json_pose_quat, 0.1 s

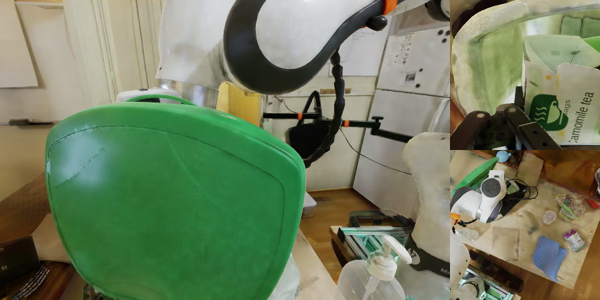R 581 98 231, 17 12 -98, -94 31 -13, 60. Camera 492 387 465, 0 -94 -35, -100 0 -1
{"arm": {"position": [0.581, 0.098, 0.231], "rotation": [0.108, -0.589, 0.801, -0.002], "gripper": 0.060}}

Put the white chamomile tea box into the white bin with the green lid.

{"arm": {"position": [0.584, 0.100, 0.171], "rotation": [0.125, -0.586, 0.801, 0.006]}}
